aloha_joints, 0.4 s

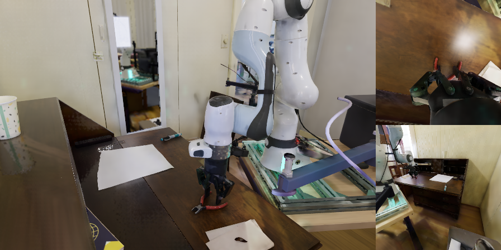R joints 8 8 24 -157 -15 167 4, 327 235 11, 4 3 -100, -68 73 -1, 42. Camera 452 858 541, -6 -92 -38, -100 6 0
[0.140, 0.134, 0.422, -2.740, -0.258, 2.906, 0.075, 0.50]

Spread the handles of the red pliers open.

[0.135, 0.125, 0.426, -2.743, -0.253, 2.895, 0.066, 0.50]
